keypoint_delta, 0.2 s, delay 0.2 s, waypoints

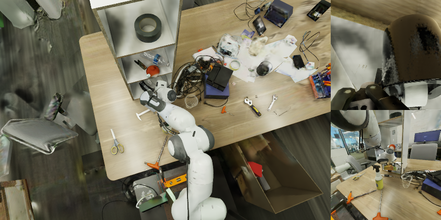R -98 1360 528, -44 81 38, -73 -8 -68, 60. Camera 1427, 2 96 27, 100 -2 0

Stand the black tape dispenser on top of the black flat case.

R513458473469497472528503527
